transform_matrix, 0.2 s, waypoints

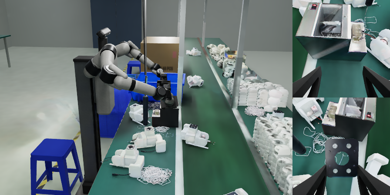R 410 -160 230, -12 74 -66, 98 21 6, 44. L 372 228 189, 5 -82 -57, -100 -6 1, 59. Camera 440 -1755 870, -9 93 -34, 99 10 0
right matrix: -0.185 0.975 -0.120 0.410 0.639 0.212 0.739 -0.160 0.746 0.060 -0.663 0.230; gripper: 0.044
left matrix: 0.043 -0.998 0.047 0.372 -0.571 -0.063 -0.819 0.228 0.820 0.009 -0.572 0.189; gripper: 0.059

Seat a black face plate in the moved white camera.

right matrix: -0.208 0.970 -0.121 0.408 0.715 0.236 0.658 -0.180 0.667 0.050 -0.743 0.220; gripper: 0.038
left matrix: 0.070 -0.996 0.057 0.361 -0.658 -0.089 -0.748 0.262 0.750 0.015 -0.661 0.169
